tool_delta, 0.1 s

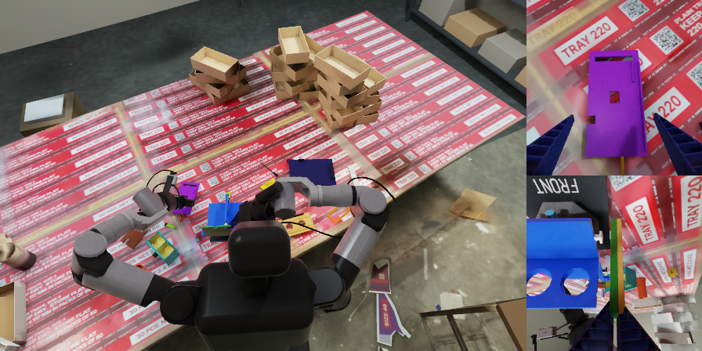R -149 1048 464, -63 77 -2, 3 -1 -100, 6. L -390 1163 650, 8 80 60, 99 0 -14, 100. Camera 1220, -2 83 55, 100 3 0

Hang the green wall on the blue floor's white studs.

R501498500500500500494 L500500500500500500501
